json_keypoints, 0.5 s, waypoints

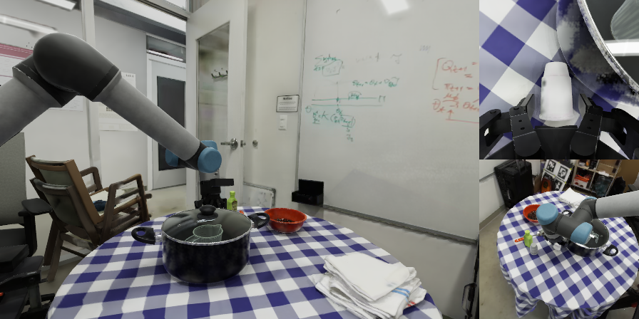R 670 184 36, -4 -31 -95, -94 -30 14, 55. Camera 348 -548 369, 50 86 -12, 87 -50 2
{"arm": {"points": [675.5, 221.4, 150.0, 705.9, 195.8, 30.6, 634.8, 173.0, 41.3]}}

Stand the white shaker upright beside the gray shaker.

{"arm": {"points": [674.9, 218.3, 140.9, 701.3, 191.3, 22.1, 637.5, 171.5, 31.5]}}
